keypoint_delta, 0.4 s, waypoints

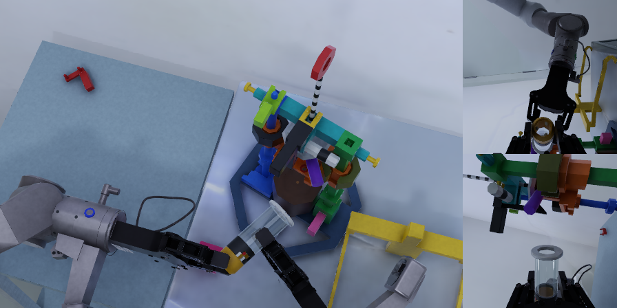R 40 871 271, -59 -29 76, -9 95 30, 32. L -14 877 243, 95 -9 -30, 12 99 7, 32. Camera 1031, 0 91 41, 100 0 0

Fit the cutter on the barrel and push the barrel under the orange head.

R500501500496529509502469490 L501493501498481500507544503
